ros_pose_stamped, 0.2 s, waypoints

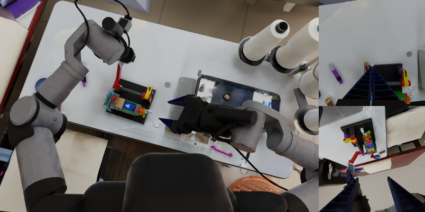R 289 -23 285, 22 68 -70, -87 45 17, 63. L 515 130 187, 26 -13 -96, -39 -92 2, 5. Camera 145 -1 1159, 18 0 -98, 0 -100 0
right_pose: {position: {x: 0.2892, y: -0.0235, z: 0.2846}, orientation: {x: -0.450, y: 0.804, z: 0.265, w: 0.283}}
right_gripper: {position: 0.0625}
left_pose: {position: {x: 0.5154, y: 0.1301, z: 0.1869}, orientation: {x: 0.970, y: -0.194, z: 0.144, w: 0.040}}
left_gripper: {position: 0.0053}

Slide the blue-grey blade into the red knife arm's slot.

right_pose: {position: {x: 0.2893, y: -0.0235, z: 0.2846}, orientation: {x: -0.450, y: 0.804, z: 0.266, w: 0.283}}
right_gripper: {position: 0.0634}
left_pose: {position: {x: 0.5189, y: 0.1319, z: 0.1870}, orientation: {x: 0.973, y: -0.186, z: 0.132, w: 0.034}}
left_gripper: {position: 0.0000}
